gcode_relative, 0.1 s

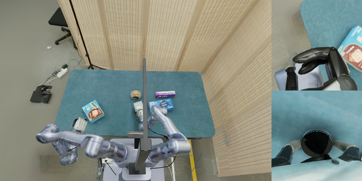R 408 -10 16, 0 -1 -100, 93 37 -1, 64, tips 3 89 122, -9 144 136, -17 81 89, -32 82 77, -48 77 69. L 193 439 167, 10 33 -94, 95 -31 0, 97, tips 15 71 135, 25 159 140, 39 80 103, 47 80 80, 66 76 77. Camera -175 29 1318, 52 -1 -85, 2 -100 3

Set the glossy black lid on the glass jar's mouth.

T1 G91 G1 X0.0 Y-0.4 Z0.5 A0.0 B0.0 C0.0 S51.5
T2 G91 G1 X0.0 Y0.0 Z0.0 A0.0 B0.0 C0.0 S103.0
